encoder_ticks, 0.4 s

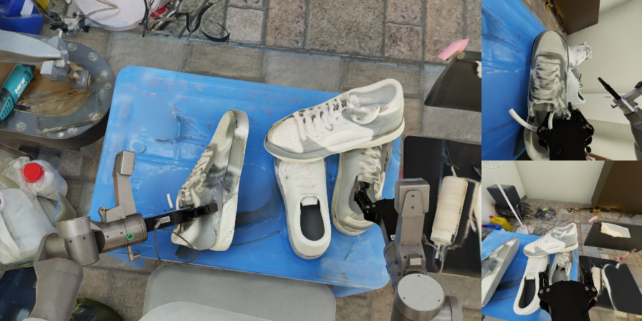R joints -36 10 3 -120 2 27 7, 362 -235 215, 81 12 -58, 14 -99 0, 70. L joints 17 14 4 -80 -43 44 -40, 306 81 101, 41 -83 -38, -5 -43 90, 23. Camera 109 -7 1269, 25 3 -97, 12 -99 0
1633,2159,2080,683,2075,2357,2123,70,2244,2204,2094,1142,1562,2544,1590,23

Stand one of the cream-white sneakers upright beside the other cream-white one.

1633,2159,2080,683,2075,2357,2123,70,2249,2192,2095,1122,1562,2549,1601,0
